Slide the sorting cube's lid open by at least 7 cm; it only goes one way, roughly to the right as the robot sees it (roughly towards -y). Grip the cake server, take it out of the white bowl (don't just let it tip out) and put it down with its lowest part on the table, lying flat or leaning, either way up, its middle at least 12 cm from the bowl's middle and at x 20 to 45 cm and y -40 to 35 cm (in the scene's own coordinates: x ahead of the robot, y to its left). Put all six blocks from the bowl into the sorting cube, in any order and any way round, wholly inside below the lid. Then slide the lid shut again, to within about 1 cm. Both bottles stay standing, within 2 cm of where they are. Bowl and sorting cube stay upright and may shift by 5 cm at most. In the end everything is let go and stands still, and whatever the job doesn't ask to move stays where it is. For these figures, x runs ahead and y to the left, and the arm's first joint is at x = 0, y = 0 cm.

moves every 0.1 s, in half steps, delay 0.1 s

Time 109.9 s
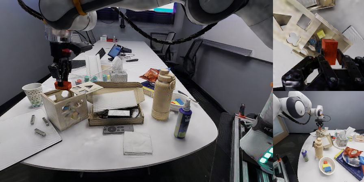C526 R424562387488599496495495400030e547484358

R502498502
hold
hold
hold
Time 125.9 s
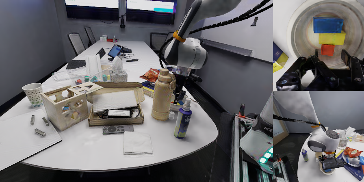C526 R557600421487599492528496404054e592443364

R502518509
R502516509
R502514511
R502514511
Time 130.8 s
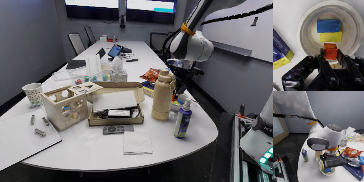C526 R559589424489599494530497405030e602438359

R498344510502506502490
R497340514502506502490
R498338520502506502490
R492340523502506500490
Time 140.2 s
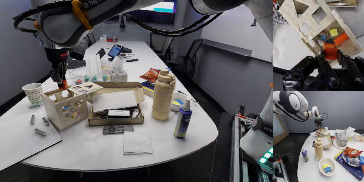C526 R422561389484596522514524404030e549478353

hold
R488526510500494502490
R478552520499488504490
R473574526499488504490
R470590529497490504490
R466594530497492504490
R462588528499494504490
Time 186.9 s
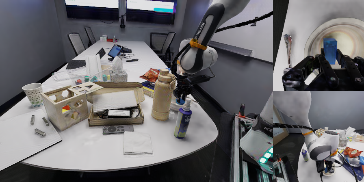C526 R573599427507600502408507462028e599441366

R487346502499500504490
R486332508499498504490
R485322514
R487318518502496502490
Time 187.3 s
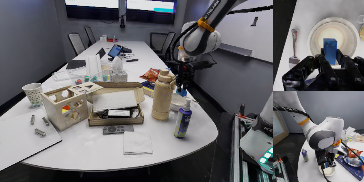C526 R570580427505600500408504461028e612435354

R486320520
R475324516502494500490
R461330511500492500490
R433348502500492500490
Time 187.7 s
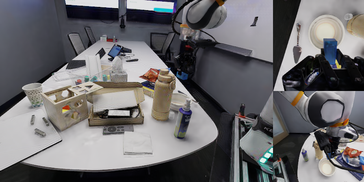C526 R566555429502600500409502459028e624433343

R408366493498492500490
R399404486498490502490
R399436484496490501490
R406458483496490501490
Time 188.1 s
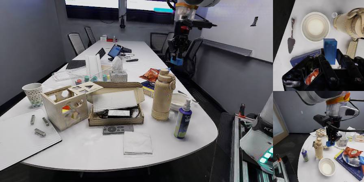C526 R554538427498600499411498454028e626433340

R430474493496494499490
R430486493496494499490
R424490492496494499490
R413494486496494499490
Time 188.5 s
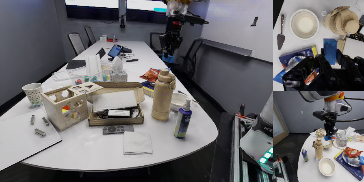C526 R542535423496600497414495450028e623433341

R426492491
R422494492498494498490
R418496491498496500490
R407496487498496502490
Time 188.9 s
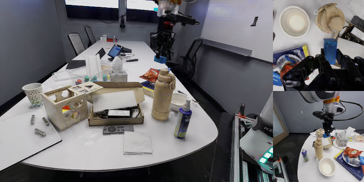C526 R531535419495600495416493446028e618433344

R422496492
R418498493500498500490
R412498492500498502490
R400498490500498502490
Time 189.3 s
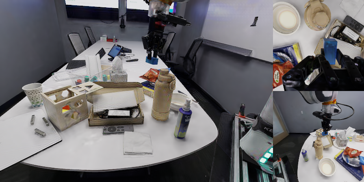C526 R520536415493600492419490443028e612434347

R416498495
R412500494502498502490
R408500493500498502490
R399500488499498504490
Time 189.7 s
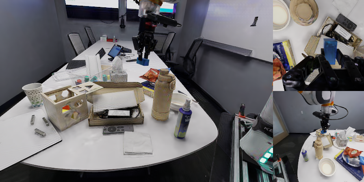C526 R509537412492599491421488440028e606435349

R414498492
R410500492499500504490
R406500491499500504490
R396500489499500504490
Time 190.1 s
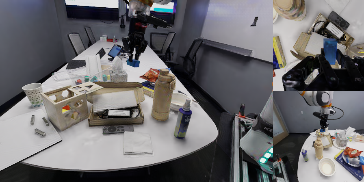C526 R498538408491599489424486437028e599437351

R412498492
R408500491500500502490
R404500489499500504490
R395500487499498504490
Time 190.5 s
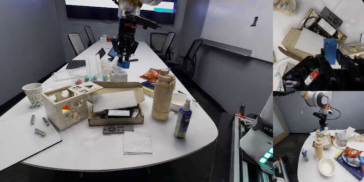C526 R487539404489599488426484435028e592440353

R412498490
R408500489499500504490
R405500487497500504490
R395500485497500504490
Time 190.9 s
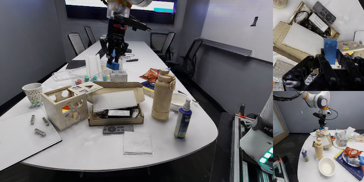C526 R475540401487598487429482432028e585443355

R412498490
R411500488496500501490
R407500485495498503490
R400500482493498503490
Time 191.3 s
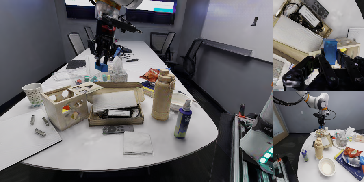C526 R463542397485598486432480430028e578447357

R417498487
R415506486496498501490
R411512486495496503490
R404518482493496503490
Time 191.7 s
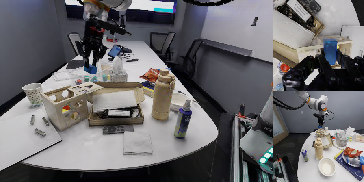C526 R452543394483597484435477428028e571453358

R419514487494498501490
R421524490
R418532491
R416536491
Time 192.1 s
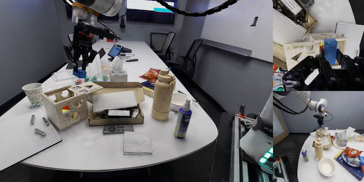C526 R442548390483597482438475426028e563461360

R426532493
R435532498498506500490
R447528502498506500490
R454524506498506500490
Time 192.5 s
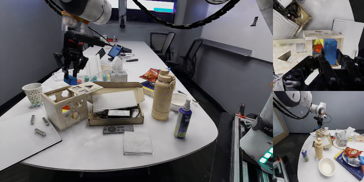C526 R433555387483597481439474425028e556470360

R460518507498508498490
R466512508498508498490
R470508509498508498490
R476506510500508498490
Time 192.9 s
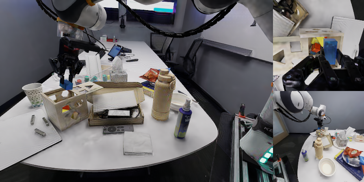C526 R428559386482597481439474425028e552476361

R478504510500508498490
R480504511500508498490
R482504511500508498490
R486500512500508498490
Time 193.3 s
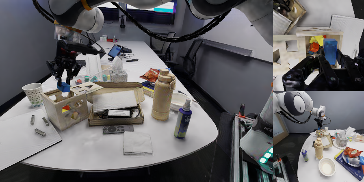C526 R425562385482596481439474425028e550480361

R489496514500508498490
R493492515500508498490
R495490515500508498490
R495488515501508496490
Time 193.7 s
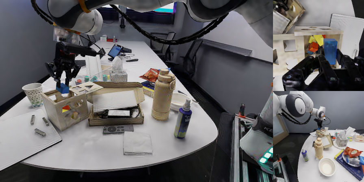C526 R424563385482596481439474425028e549482361

R497490516501508496490
R497492516500506498490
R497496514
R501500508
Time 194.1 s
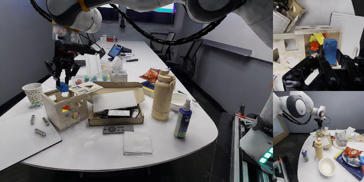C526 R424562386482597482437475427028e549483361

hold
hold
hold
R501498496
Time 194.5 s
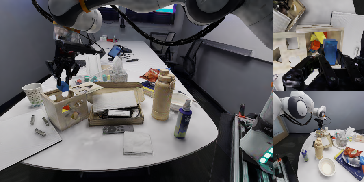C526 R424562387482597481436474427028e549484362

hold
hold
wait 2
R494524491513496496490
R483548481527492495490
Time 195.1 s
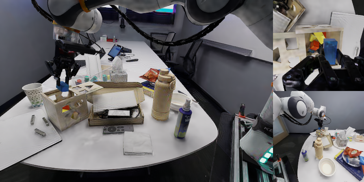C526 R424562387482597482437475427028e548484362

R478570474525492496490
R472582475518496499490
R474584489512498502490
R477574506508500503490
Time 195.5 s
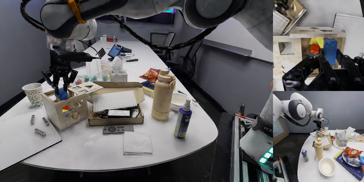C526 R423571382487598489439483423028e546487358

R479554514507502505490
R479542514505502505490
R480532509505500505490
R480526507505500505490
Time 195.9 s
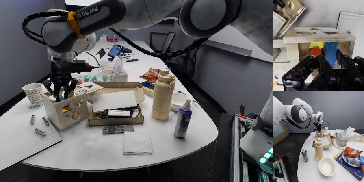C526 R422580382487599490439484423028e544492358

R481524505505500505490
R481522505505500505490
R481522503505500505490
R481520503505500505490
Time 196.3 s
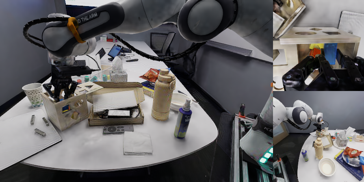C526 R421583382487599490438484423028e544495358

R487516502505500505490
R494510501505500505490
R494506501505500505490
R496504501505500505490
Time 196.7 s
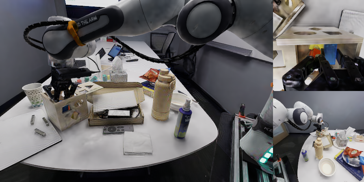C526 R421585382486599490439483423028e543496358

R498504502
R500504500
R502504500
R502504500
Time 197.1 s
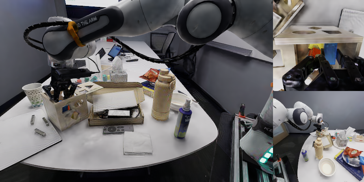C526 R420585382485598490439483423028e543496358

R504502501
R506498499
R507496497
R505496497
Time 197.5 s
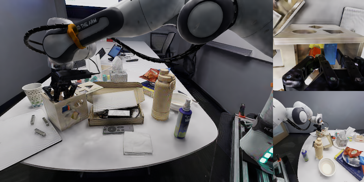C526 R420586383484598493439484422028e543495357

R502496498
hold
hold
hold
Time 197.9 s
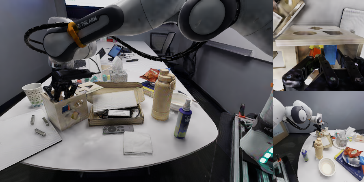C526 R421585382484598492438484423028e544493357

hold
R498502500500498500514
R498502500500498500508
R498502500500498500508
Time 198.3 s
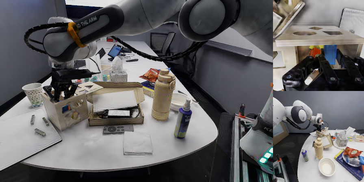C526 R421585382484598492438484423032e544493357

hold
hold
hold
hold
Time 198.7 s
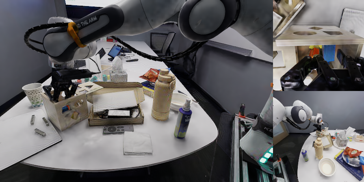C526 R421585382484598492439484422036e544493357

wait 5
R508468501
R518432503
R524400511
R533378518
R543388542513502498500
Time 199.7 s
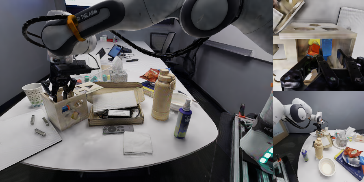C526 R420577383483598493439484422036e545490357

R545406565526504503500
R545438565530504501500
R541462552528504501500
R534478535524506500500
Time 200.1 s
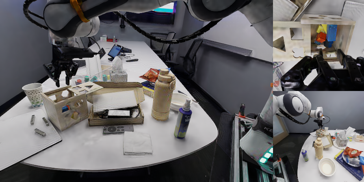C526 R422563392480598502439489421036e548481356

R529486528520506502500
R526486523516506501500
R524486523514506503500
R522484522512506502500
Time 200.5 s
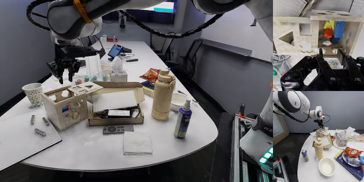C526 R424562396479597510440495420036e550477354

R523482520512508502500
R521484518512508502500
R520486512510506502500
R519490506508506501500
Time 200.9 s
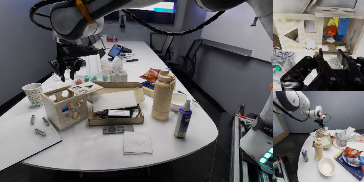C526 R424560399478597514439498421036e551475354

R518492503506506501500
R518492503506506501500
R516492503504504501500
R516492503504504499500
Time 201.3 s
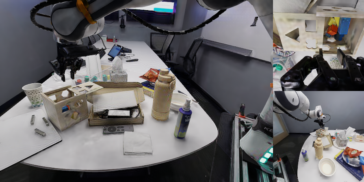C526 R424560399478596515439499421036e551474353

R516496501
R514500499
R511504498
R506506499
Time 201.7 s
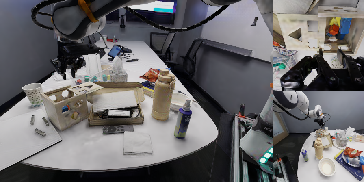C526 R426558399479596517437500422036e552473353

R502504500
hold
R496500501
R496500501
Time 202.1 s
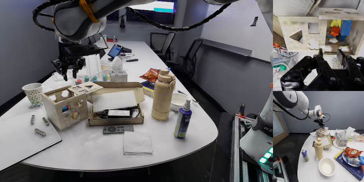C526 R427559399479596517437500422036e552472353

R496500501
R496500501
R496500501
R496500501
R496500501
R496500501
R496500501
R496500501
R496500501
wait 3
R498504500
R498504500
R514520521
R529536540
R534538545
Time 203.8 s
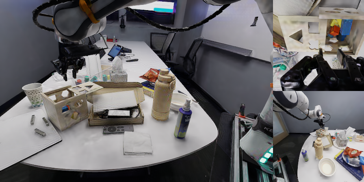C526 R427560400479596518437501422036e552472353

R540542546
R541540540
R539534530
R531534518
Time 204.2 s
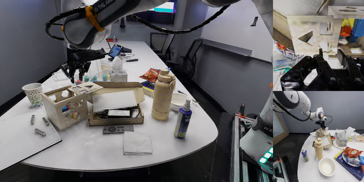C526 R431566408480596519436502423036e552473355

R525532507
R518528499
R515520495
R511518494
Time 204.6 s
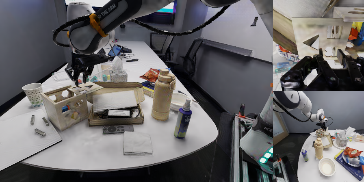C526 R434570410480596519436502423036e553473356

R509518496
R509520496
R509522496
R509524496
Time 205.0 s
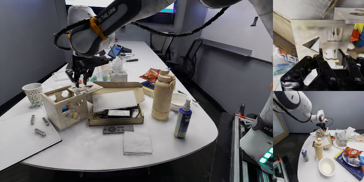C526 R434573410480596519436502423036e552474356

R509518496
R509512496
R509506496
R509502496
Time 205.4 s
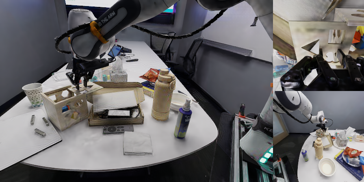C526 R434575410480596519437502423036e552475357

R509500496
R509498496
R509498494
R509498494
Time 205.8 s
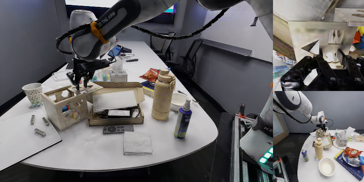C526 R434576410479596518437500422036e552474357

R507498493
R503498494
R501498496
R499498496
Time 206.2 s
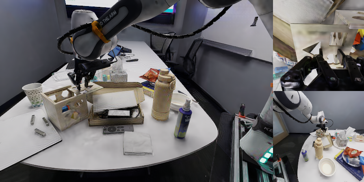C526 R435576410479596517437500422036e552473357

R496498497
R496496497
R496498499
hold
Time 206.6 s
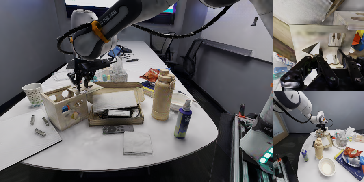C526 R435576409479596517437500422036e553473357

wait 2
R500500502
R500502502
R500506502
R502508502
R502512502
R502514502
R502518502
R500518502
R500522502
R502524502
R494528497
R489532492
R478536478
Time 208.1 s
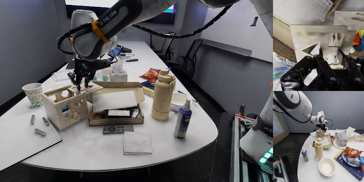C526 R435576409479596517437500422036e552473357

R466540465
R453544455
R447548448
R445550445
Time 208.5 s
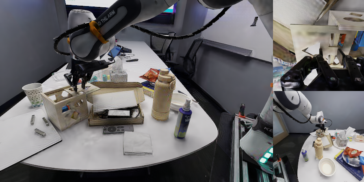C526 R432576405477596516439499421036e552474355

R445552447502506498500
R446554451503506496500
R451556458503506496500
R463558471503506494500
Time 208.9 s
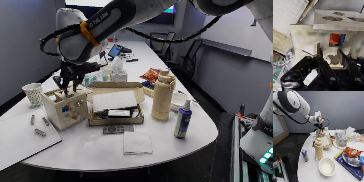C526 R424576396476596516439498421036e549478353

R467558480503506494500
R472560485503506494500
R476560489503506496500
R477562490505506497500
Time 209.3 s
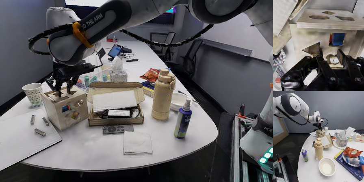C526 R420576391476596515439498421036e547482351

R483562493503506496500
R485564491503506494500
R487564492503506494500
R488564490503506494500
